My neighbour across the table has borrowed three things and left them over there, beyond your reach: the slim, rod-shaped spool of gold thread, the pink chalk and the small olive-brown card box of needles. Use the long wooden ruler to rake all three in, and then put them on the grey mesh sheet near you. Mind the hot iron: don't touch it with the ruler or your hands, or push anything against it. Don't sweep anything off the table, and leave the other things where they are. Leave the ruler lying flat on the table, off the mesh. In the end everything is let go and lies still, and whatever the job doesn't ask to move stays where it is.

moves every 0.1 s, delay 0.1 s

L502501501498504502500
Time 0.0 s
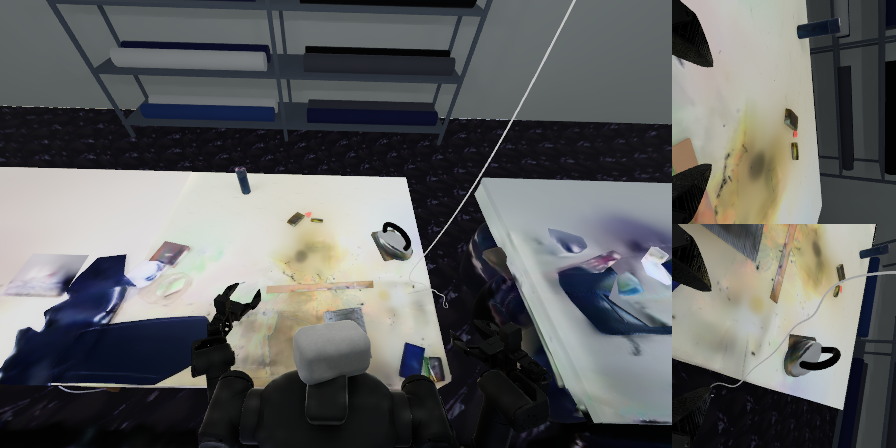C550 R612733333471558576592496538093e598746237 L415769388525527593596503473092e427761249

L505502501497507504500
L509504504493515508493e452487510
L513508505490521511494e438480519
L512506506489524514489
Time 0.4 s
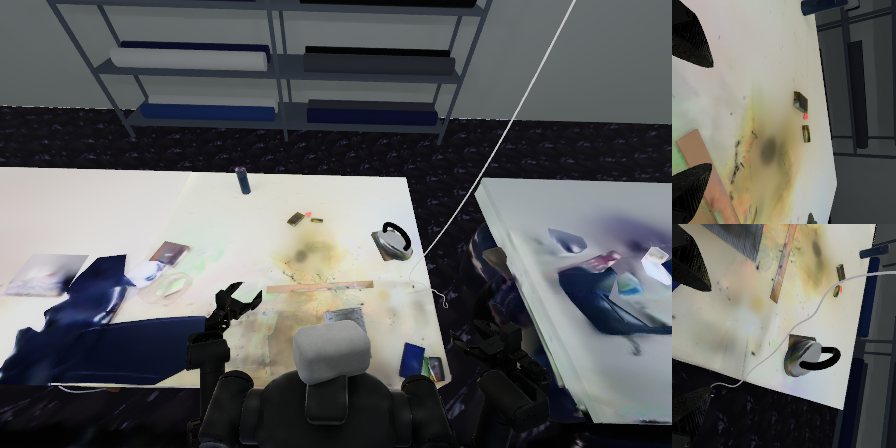C550 R612733333471558576592496538093e598746237 L419771388537536586591507458090e416758252

L514508506489524513492
L513507507489524514489
L513508506489524514493
L513507506489525514490
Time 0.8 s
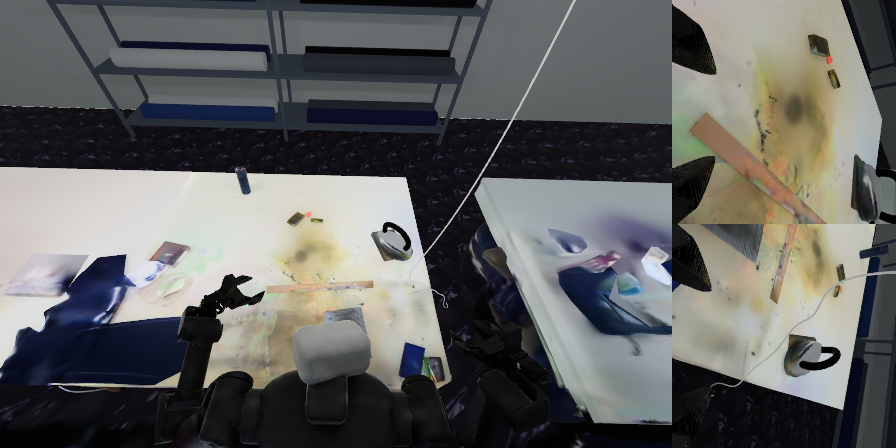C550 R612733333471558576592496538093e598746237 L425774390555556562569513428079e395747266

L513508506489525514493
L512508507489524514490
L512508507489524514492
L512509507489523513490
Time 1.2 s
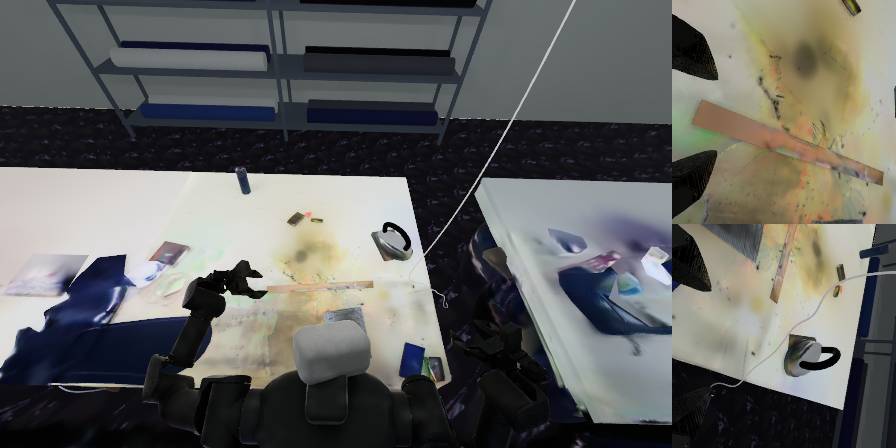C550 R612733333471558576592496538093e598746237 L430778391559574531537510407069e387734286

L512509507489522512493
L511514506492516509494
L508520505496511506500
L504520502498505502500
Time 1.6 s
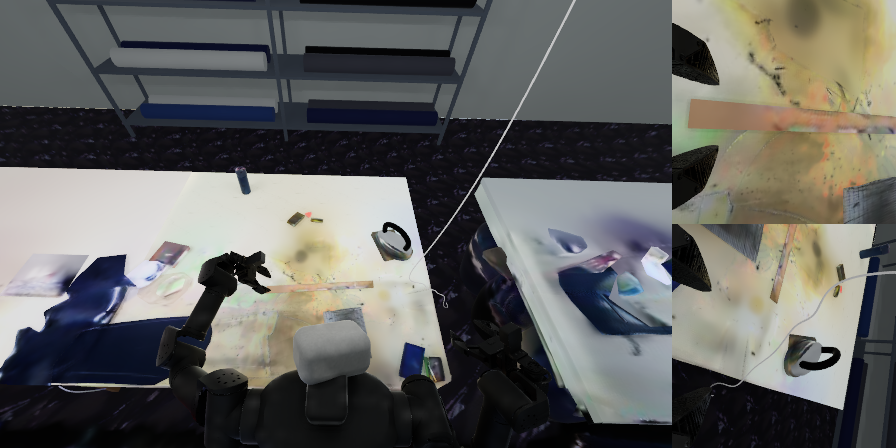C550 R612733333471558576592496538093e598746237 L434783393552585506510501400060e392729303

L502516501
L500508501
L500504499
hold
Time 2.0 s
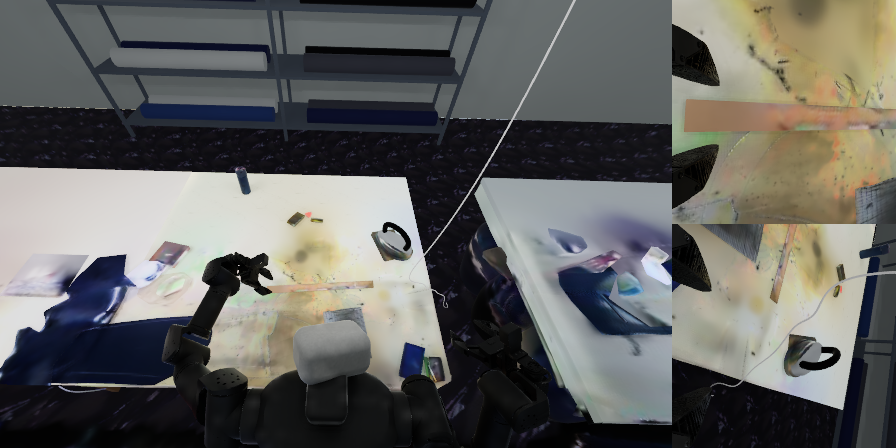C550 R612733333471558576592496538093e598746237 L435788394551586504507500400060e394730305

hold
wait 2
L498503500
L496505499
L497504499
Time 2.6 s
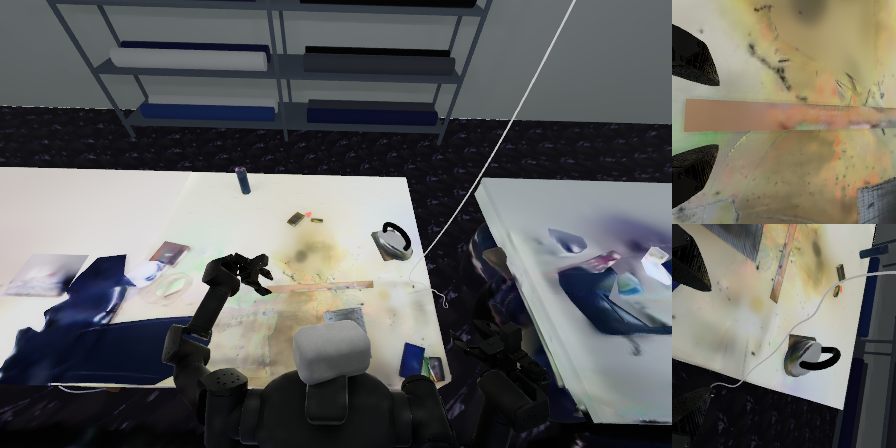C550 R612733333471558576592496538093e598746237 L435788393551586504507500400060e394730305

L498504500
L498505501
L499507500
L500508499
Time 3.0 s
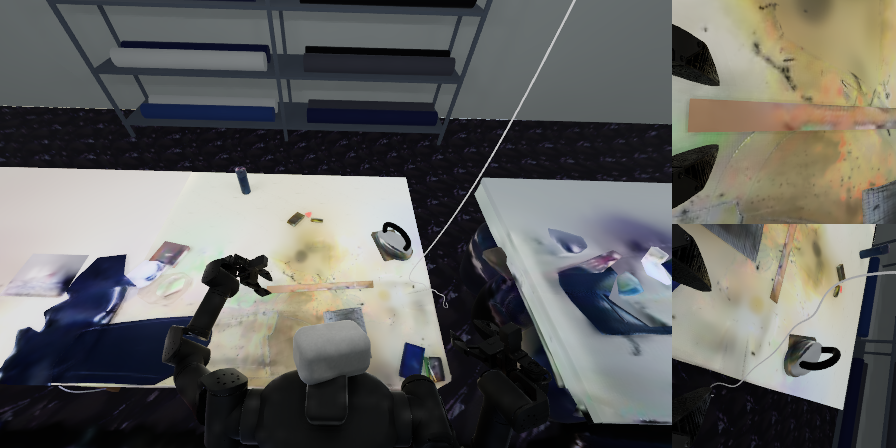C550 R612733333471558576592496538093e598746237 L434790394551586504507500400060e394730305

L501508499
L501508500
L501508500e500497502
L500509499e499497502
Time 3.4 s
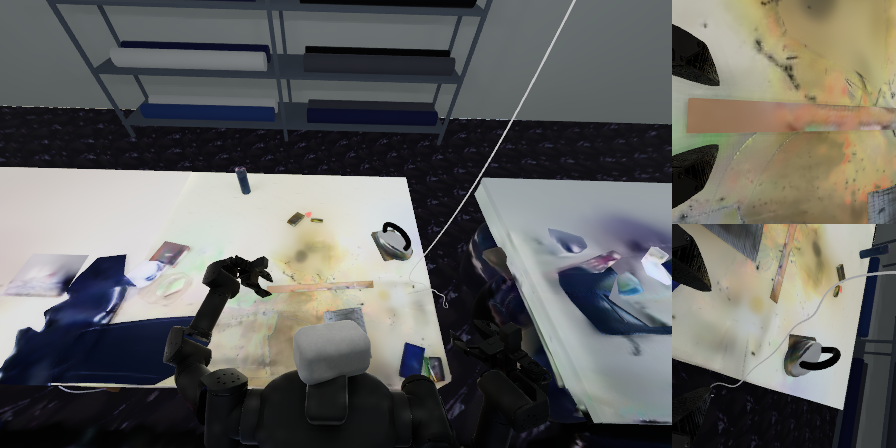C550 R612733333471558576592496538093e598746237 L434793393551586504507500400060e395731305

L498507499
L499506500
L500507500
L500500500
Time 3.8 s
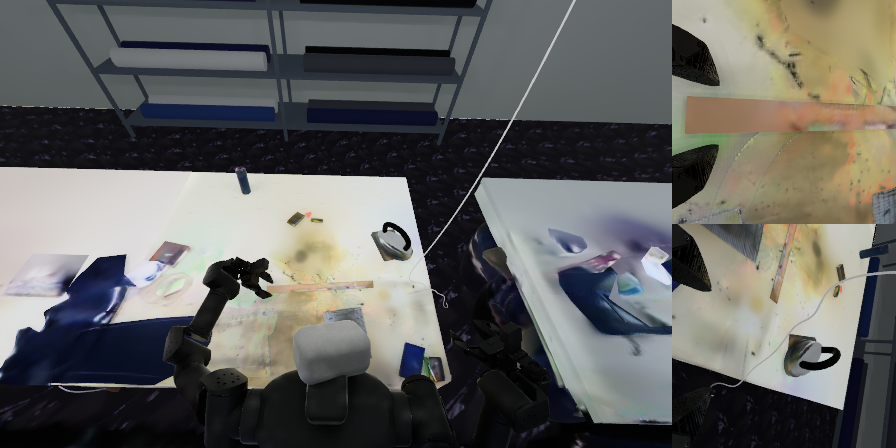C550 R612733333471558576592496538093e598746237 L434795393552586504507500400060e394730305

L500500500
hold
hold
hold
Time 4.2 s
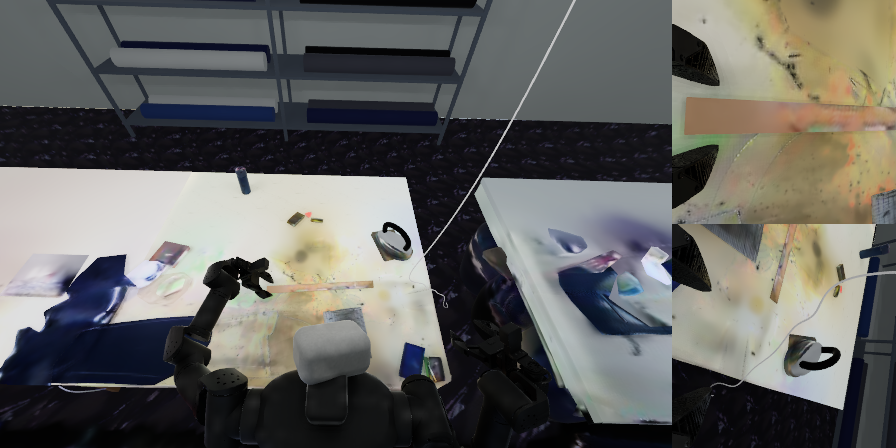C550 R612733333471558576592496538093e598746237 L434795394551586504507500400060e395730305

L500498500500500500485
L500495500500500500485
L500496500500500500460
L499498500500500500460
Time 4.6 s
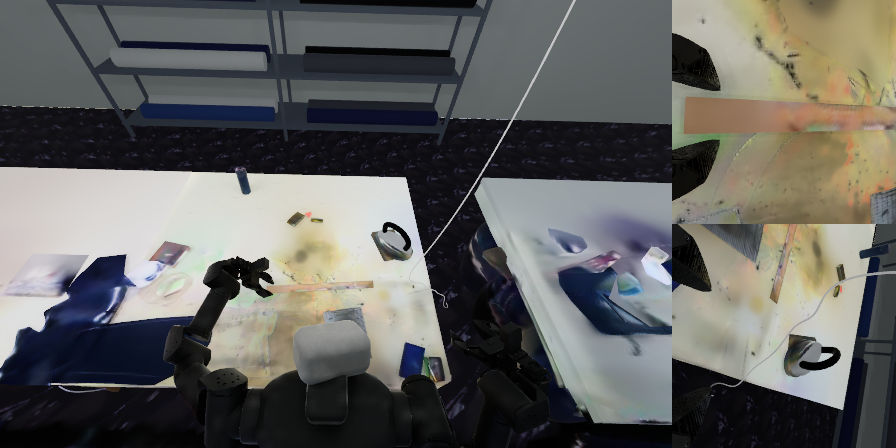C550 R612733333471558576592496538093e598746237 L434794393551586504507500400046e394730305

L499499500500500500460
L499499500500500500465
L499499500500500500465
L499499500500500500465
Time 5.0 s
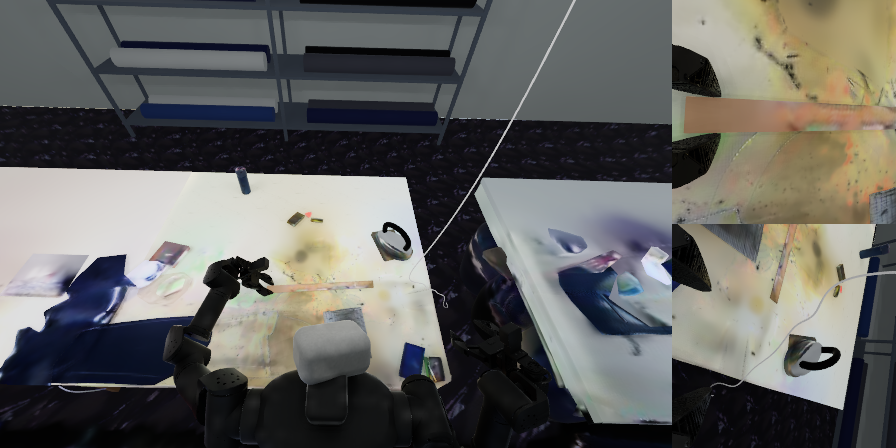C550 R612733333471558576592496538093e598746237 L434794393551586504507500400037e394730305

L499496500
L500492500500500499490
L500484502501500498490
L499478503501499497490
L495478508501495498490
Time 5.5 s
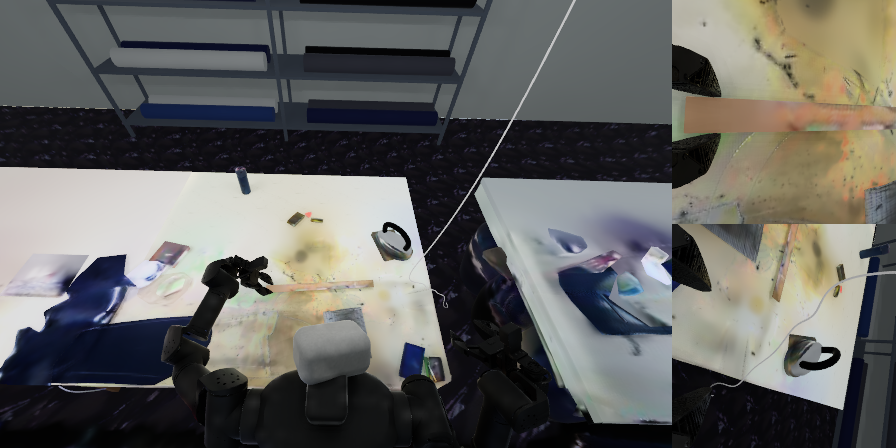C550 R612733333471558576592496538093e598746237 L434791393552585503507500400037e393729305

L491482513501491499490
L487489519501487499490
L484493523501484499490
L482496524500482499490
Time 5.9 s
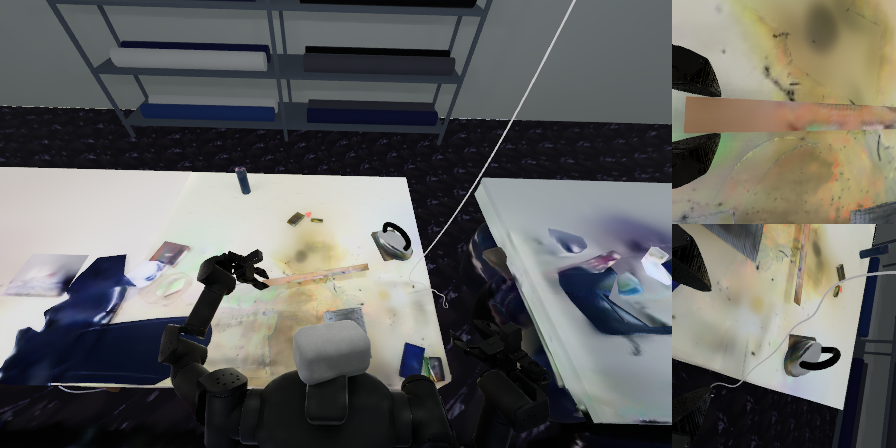C550 R612733333471558576592496538093e598746237 L429786399552585512521500402037e393728305

L482497525500482499490
L482497526501482499490
L482497526501482500490
L482497526501482500490
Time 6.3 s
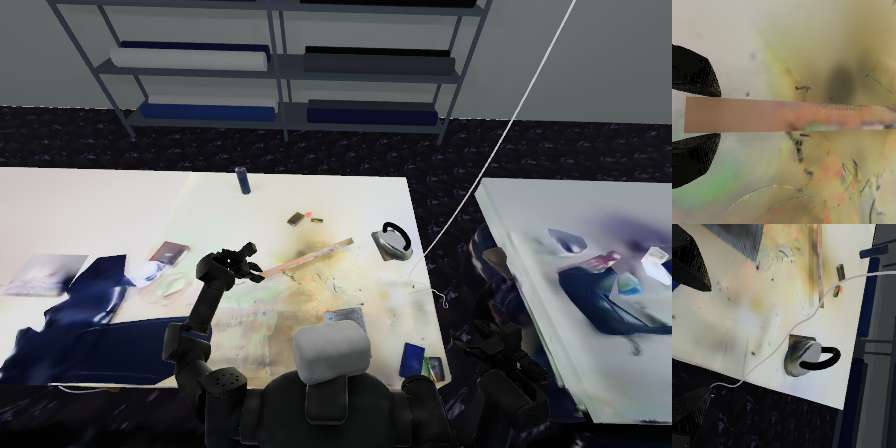C550 R612733333471558576592496538093e598746237 L421786408548584524546500411037e395728308

L482497526501482499490
L481497525500481499490
L481497525500481499490
L483497526501482499490
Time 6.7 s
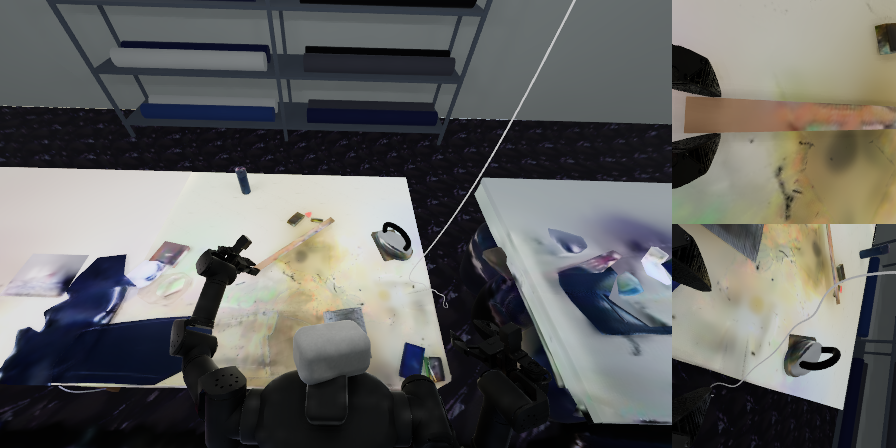C550 R612733333471558576592496538093e598746237 L413786418539585536568500426037e399727313

L482497526501482499490
L483497525501482499490
L483497524501483499490
L489497518500488499490
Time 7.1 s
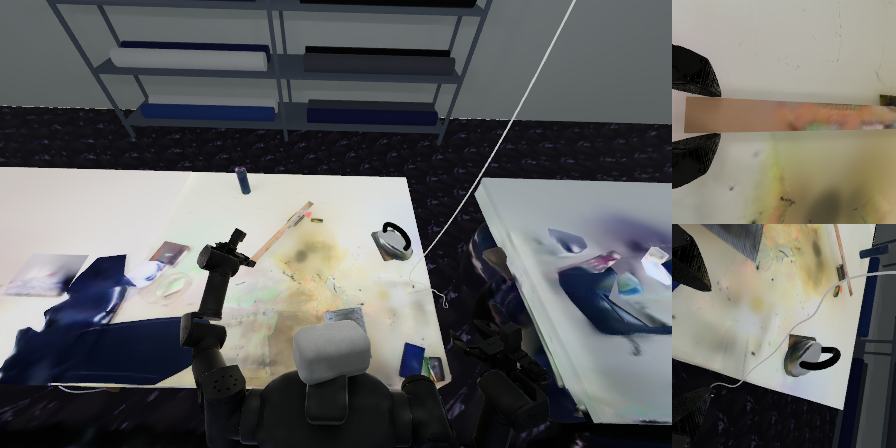C550 R612733333471558576592496538093e598746237 L405786427529584546584500446037e405725319

L494497512500492499490
L498497507500496500490
L500498503
L501498502
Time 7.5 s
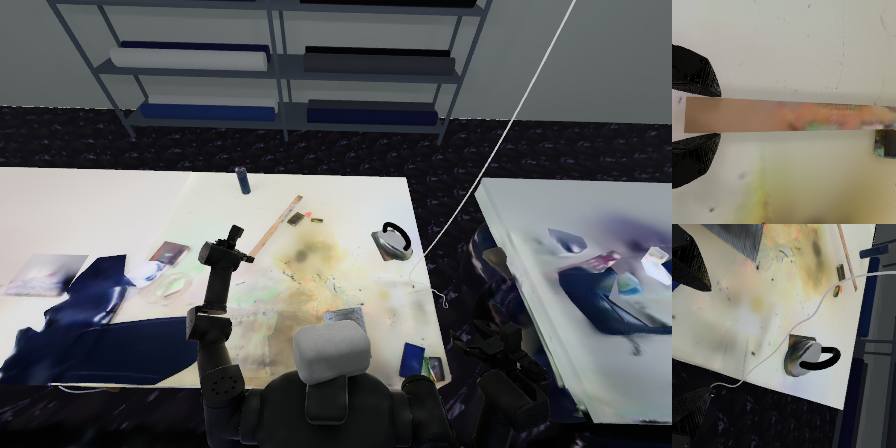C550 R612733333471558576592496538093e598746237 L402785431524584548589500455037e409722323

hold
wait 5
L499506501499499500490
L497511503499498501490
L498515502497498501490
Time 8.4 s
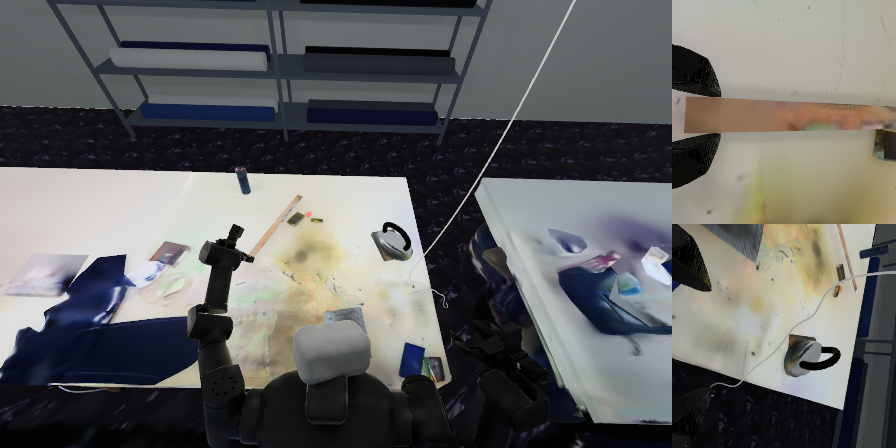C550 R612733333471558576592496538093e598746237 L402786432523585548590500456037e410721324

L500516501496499501490
L503511500497501501490
L504508499498503501490
L506504499499504500490
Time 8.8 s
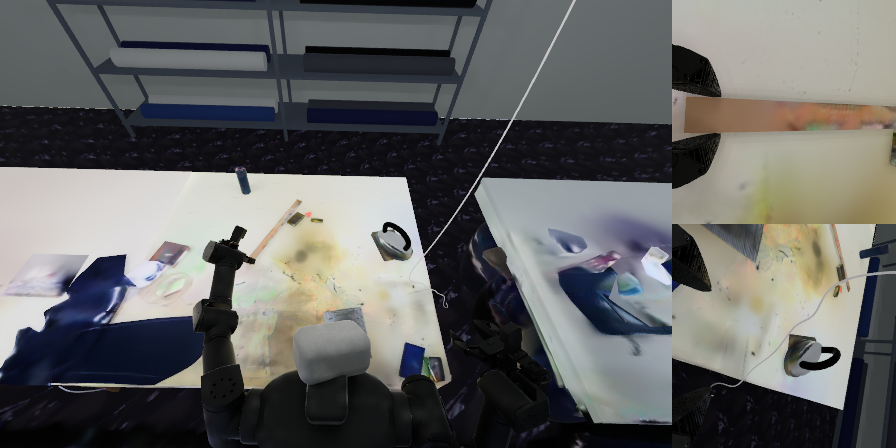C550 R612733333471558576592496538093e598746237 L402791433522587545590500456037e414718328

L507502497499504500490
L508501497500505500490
L508501496500506500490
L508502495499507500490
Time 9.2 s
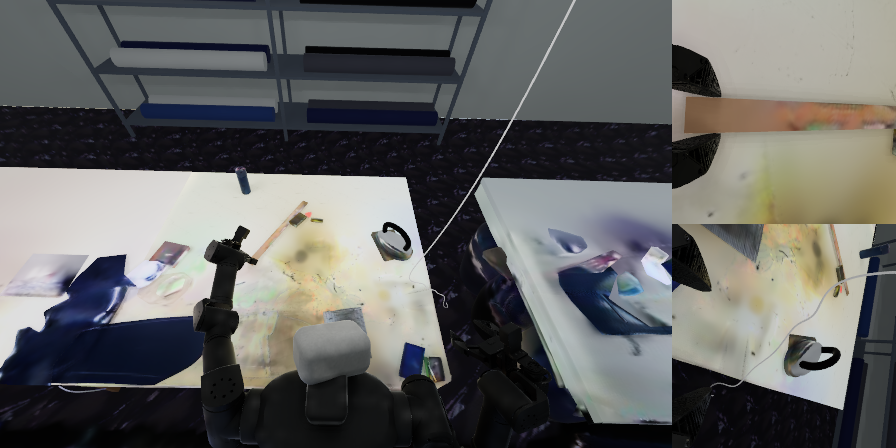C550 R612733333471558576592496538093e598746237 L405792432525587543587500450037e414718328

L509502496499507501490
L509501496500507501490
L509501495500507500490
L509502494500507500490
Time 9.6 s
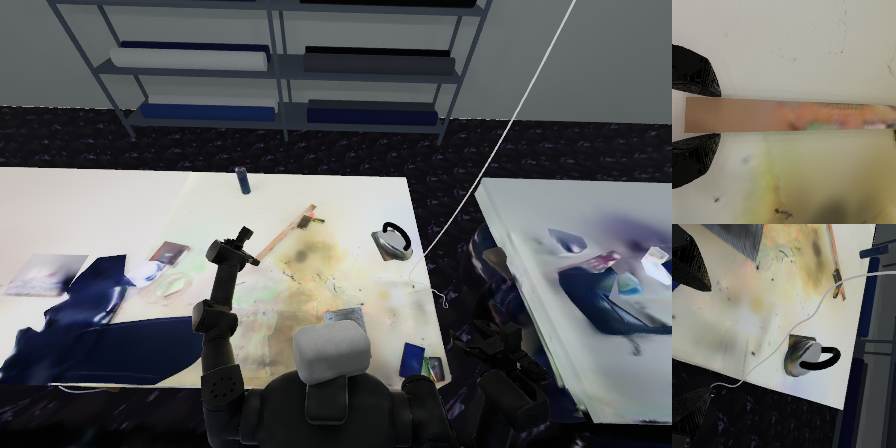C550 R612733333471558576592496538093e598746237 L409791431528587540581500442037e413720327

L509502494499507500490
L509502494499507500490
L508502494500507501490
L508501494500507501490
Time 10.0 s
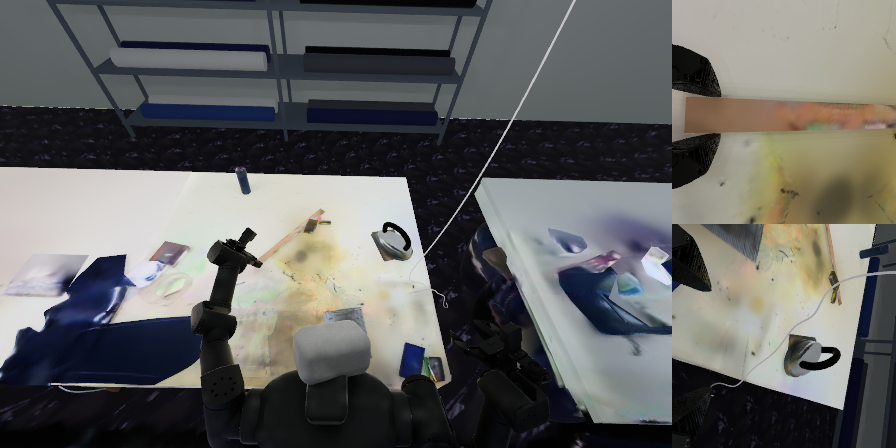C550 R612733333471558576592496538093e598746237 L413792429532587537576500434037e412721326

L509502493499507500490
L509502493499507500490
L508502493500507500490
L508502492500507500490
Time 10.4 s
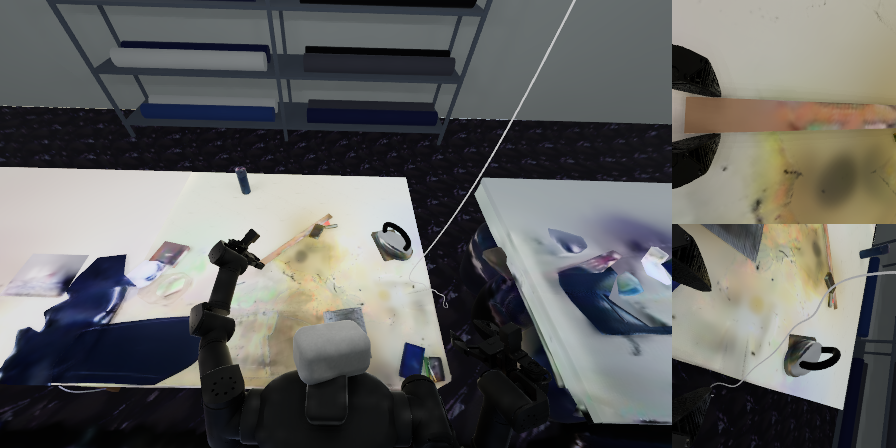C550 R612733333471558576592496538093e598746237 L417792427535588533569500427037e411722324

L508502492499507500490
L508502492499507500490
L508502492500507501490
L507501492500507501490
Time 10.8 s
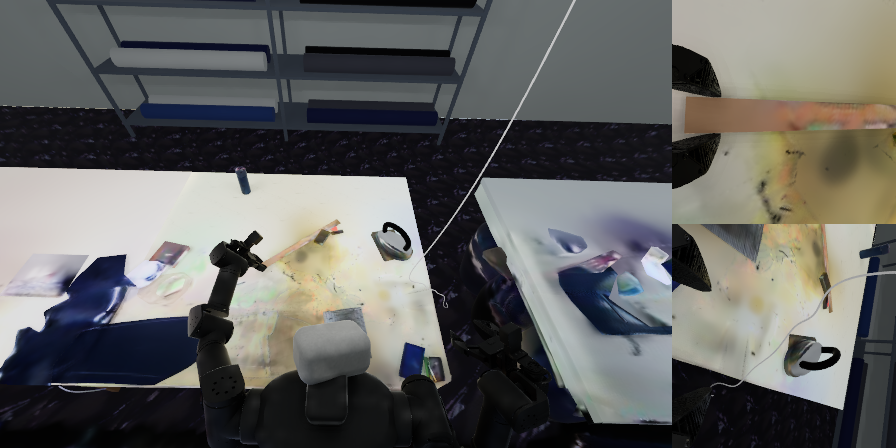C550 R612733333471558576592496538093e598746237 L420792424538588530561500421037e410723323

L508502491499507500490
L507502491499507500490
L506502491499507500490
L507502490499507500490
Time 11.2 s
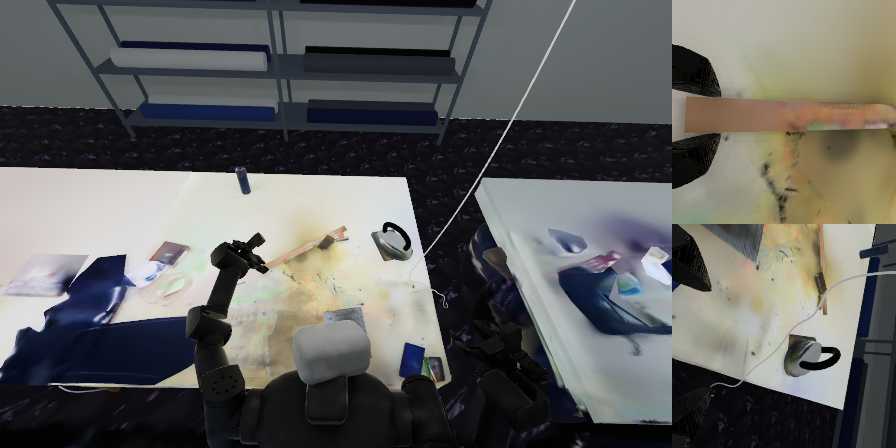C550 R612733333471558576592496538093e598746237 L423792421540588525553500415037e408724321

L507502490500507500490
L507502490500507501490
L507502490499507500490
L507502490499507500490
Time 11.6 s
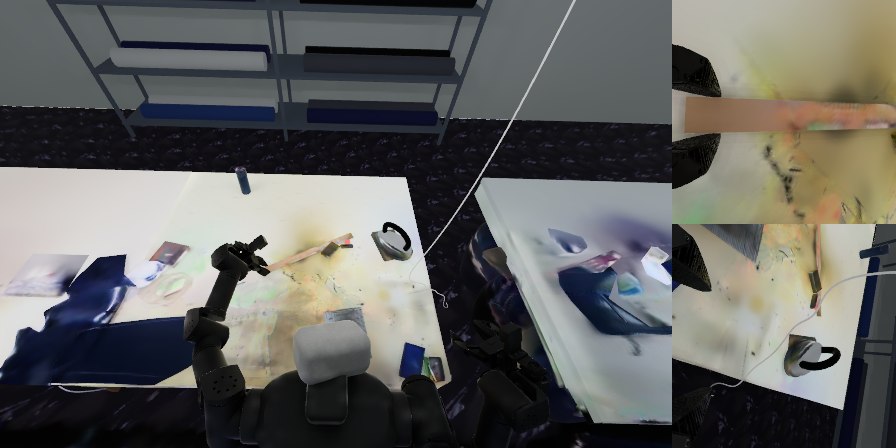C550 R612733333471558576592496538093e598746237 L426792418542588522545501411037e406725320

L506502490499506500490
L506502489500507500490
L506502489500507500490
L505502488499507500490
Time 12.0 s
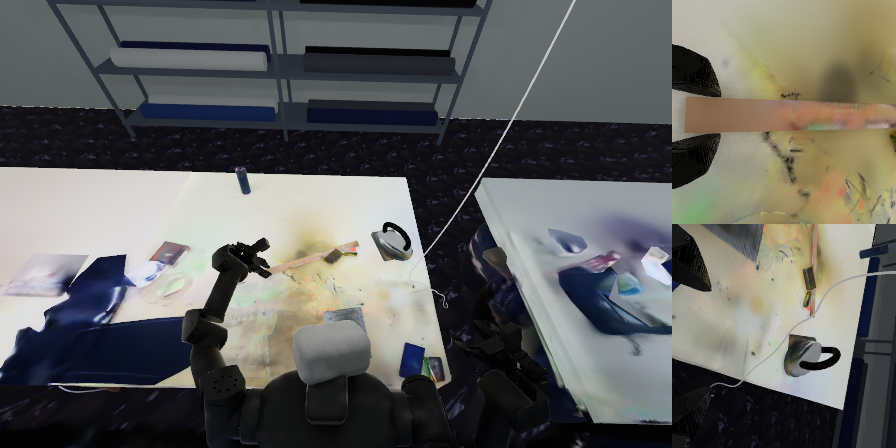C550 R612733333471558576592496538093e598746237 L428792415543589518536501407037e405726319

L506502489499507500490
L506502489499507500490
L506502488499507500490
L505502488499507500490
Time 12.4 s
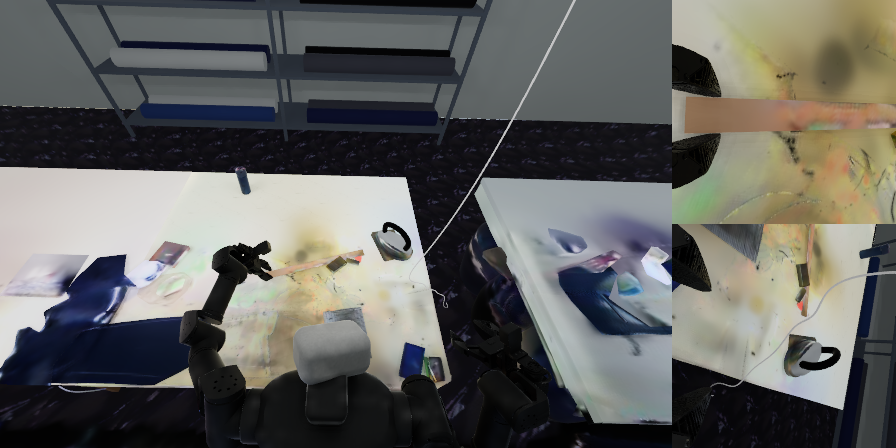C550 R612733333471558576592496538093e598746237 L431792411544589513527500404037e404726317

L505502488500507500490
L504502489500507500490
L504502488499507500490
L503501489499506500490
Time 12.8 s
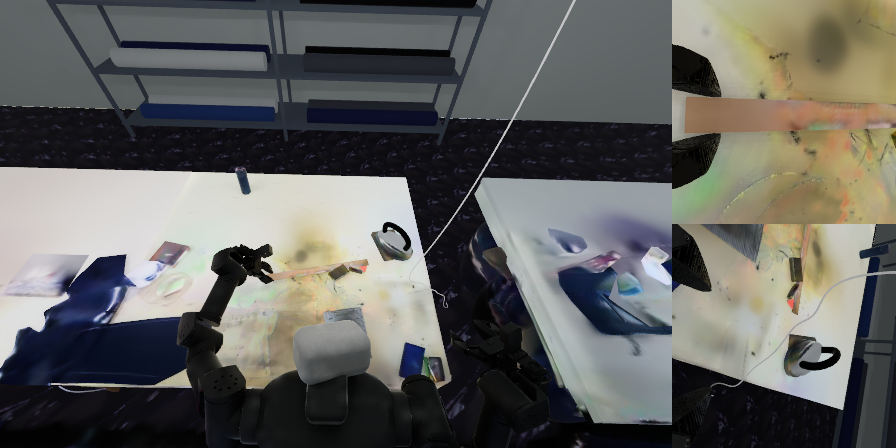C550 R612733333471558576592496538093e598746237 L432792408545589509518501402037e402726316

L503501490499505500490
L503502491499505500490
L503502491500505500490
L502502492500504500490
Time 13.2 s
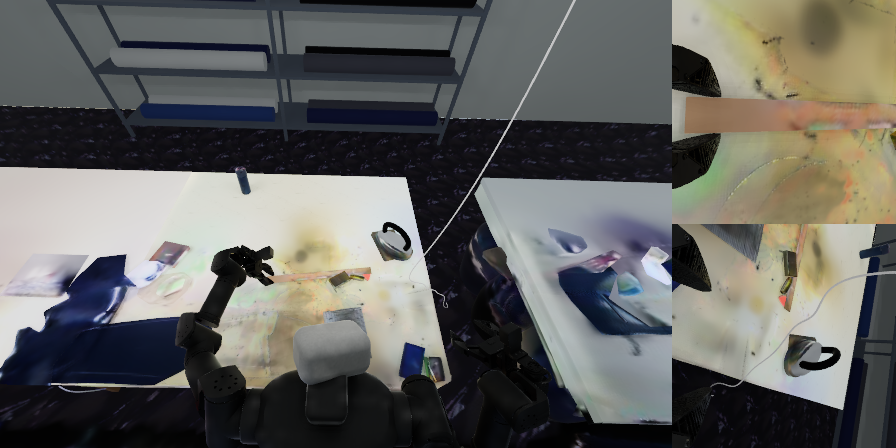C550 R612733333471558576592496538093e598746237 L434792405545589505511501401037e401726315

L501501492499503500490
L501501493499503500490
L502502494499503500490
L500503498499500499490
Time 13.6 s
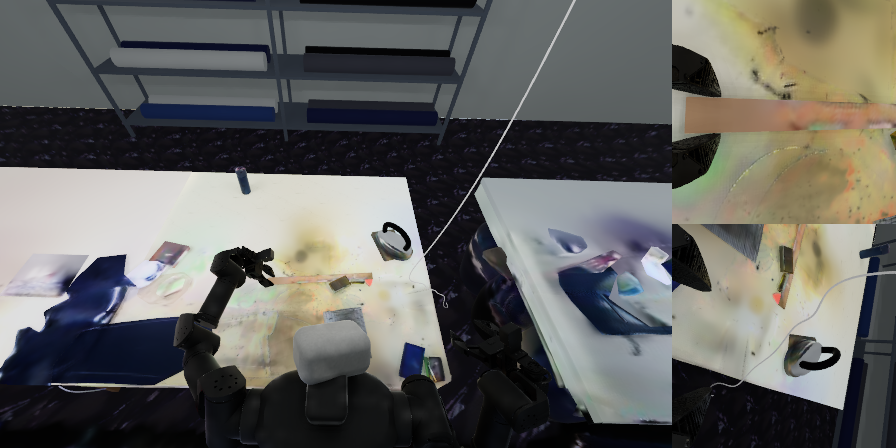C550 R612733333471558576592496538093e598746237 L434792403545589503506501400037e400727314

L498504503500497499490
L497504506500495499490
L498503507500494499490
L499502506500495499490
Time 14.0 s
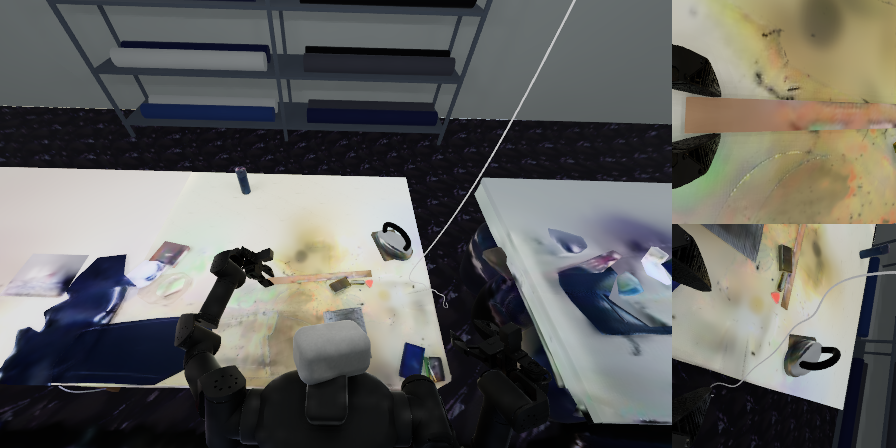C550 R612733333471558576592496538093e598746237 L433793404545589505510500401037e401727315

L499501504500497499490
hold
hold
hold
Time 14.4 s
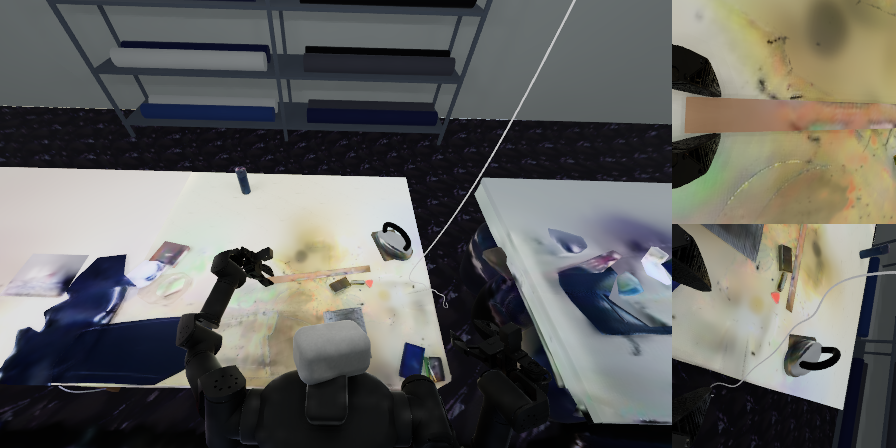C550 R612733333471558576592496538093e598746237 L433794405545589506514500401037e402727315

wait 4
L500500500500500500521
L500500500500500500521
L500500500500500500519
L500500500500500500509
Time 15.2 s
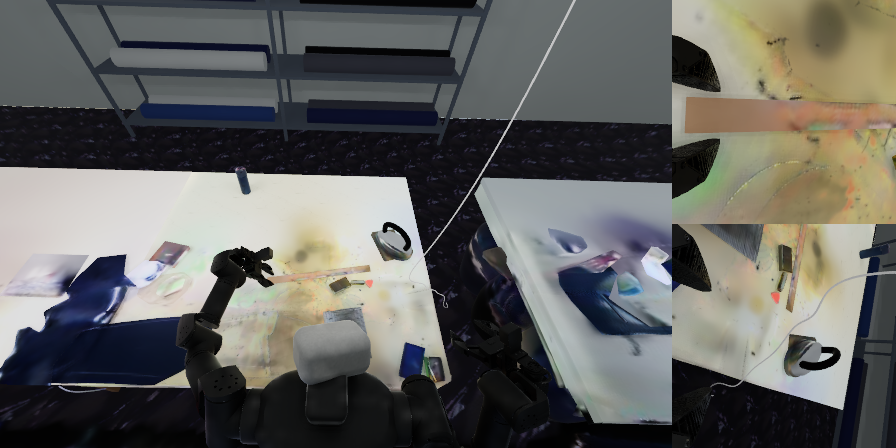C550 R612733333471558576592496538093e598746237 L433794405546589507514500401051e402727315

hold
hold
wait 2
L500493500
L500487500
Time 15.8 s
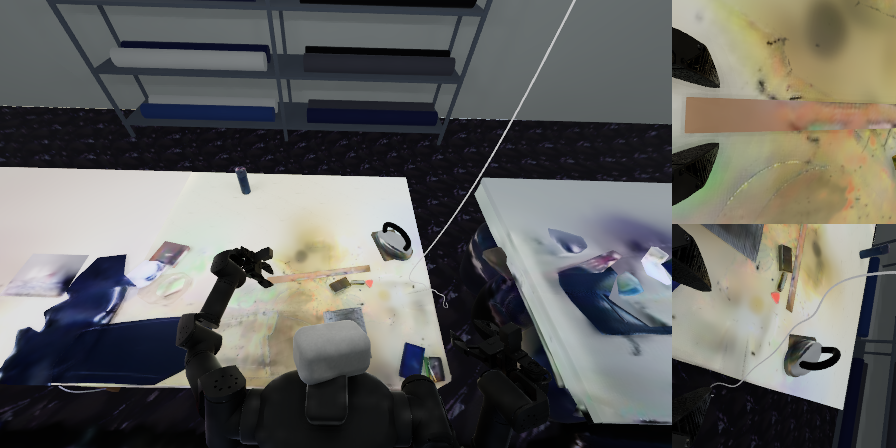C550 R612733333471558576592496538093e598746237 L433793405546589507514500401056e401727315

L506476500500499499500
L512471499501499498500
L533477498503497495505
L549488497503494492505
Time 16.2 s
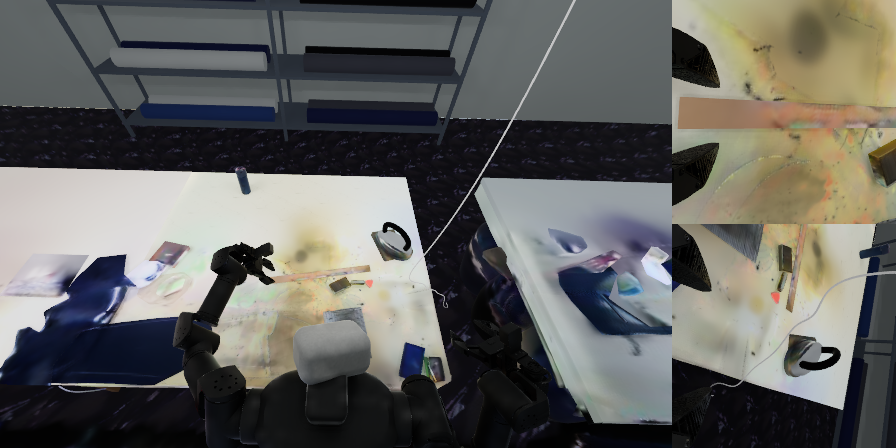C550 R612733333471558576592496538093e598746237 L437784406548587509517501401057e401727314

L564499493503494489508
L568501493504494488505
L569501492504493488507
L569500492503493488505
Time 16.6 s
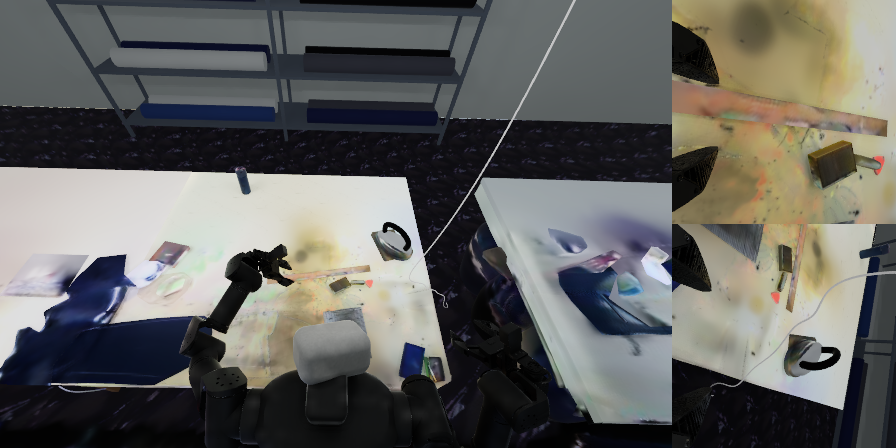C550 R612733333471558576592496538093e598746237 L461783404558579519528503404064e405735310

L570500492503494488508
L569500492504493488506
L569501492504493488508
L569501491503493488506
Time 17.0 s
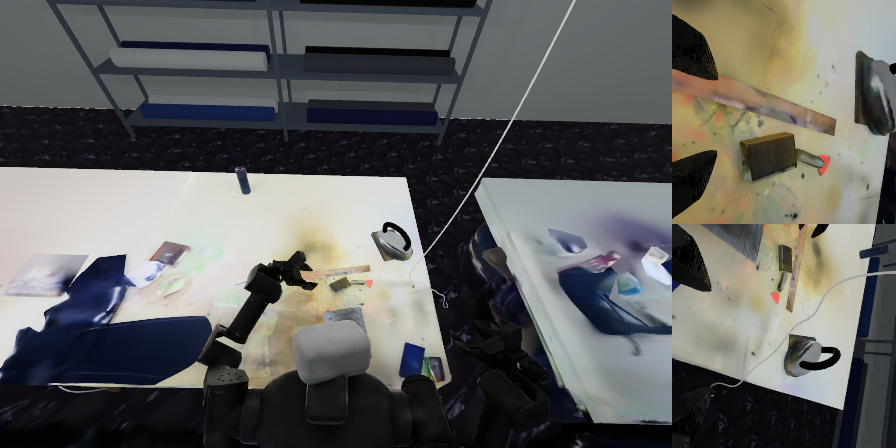C550 R612733333471558576592496538093e598746237 L488782403567567531539504408071e417746306

L564503492502494489507
L560505492502494490505
L536511495502496494500
L516516495500499497500
